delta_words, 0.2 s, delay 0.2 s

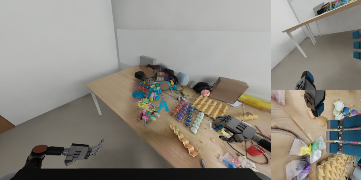R 638 657 346, 3 99 14, -3 14 -99, 18, tips -98 -67 135, -93 -102 130, -64 -112 122, -38 -128 118. L -432 822 334, -28 37 88, 96 5 28, 144, tips -104 36 147, -157 205 127, -127 221 126, -95 235 127. Base. Camera 729, 0 58 81, 100 0 0

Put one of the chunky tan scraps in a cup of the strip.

R left 59 up 10 away 19 tipaway 8 ccw 1 tipleft 1 close 1t500500500i500500500m500500500r500500500 L tipaway 0t500500500 B500500500
